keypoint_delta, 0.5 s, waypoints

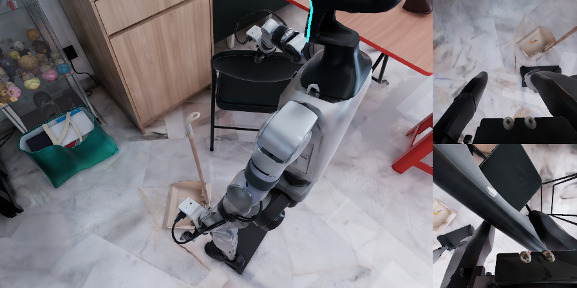R 185 729 898, 5 88 46, 72 -36 60, 52. L -80 907 278, -40 91 12, 59 16 79, 69. Camera 1449, 0 83 55, 100 0 0

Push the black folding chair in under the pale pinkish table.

R498499502536485526481515472 L500500500
